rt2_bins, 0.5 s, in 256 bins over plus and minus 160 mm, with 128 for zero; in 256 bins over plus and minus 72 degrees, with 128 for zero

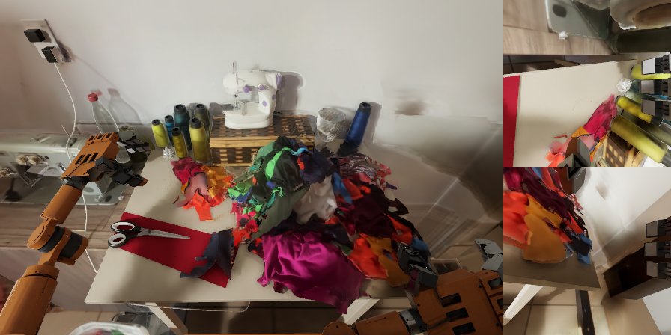R 349 -430 101, 77 1 -64, 31 87 38, 114, tips -129 -30 147, -227 -163 111, -203 -195 108, -175 -220 96. L 645 378 105, -2 -43 -90, 84 49 -25, 110, tips -130 44 140, -204 168 113, -179 198 112, -149 221 100. Base. Camera 83 0 679, 71 0 -70, 0 -100 -1

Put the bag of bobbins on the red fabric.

0 128 128 128 128 128 128 0 128 128 128 128 128 128 128 128 128 128 128 128 192 105 119 156 154 160 21 128 128 128 126 129 127 126 129 127 127 129 128 128 128 128
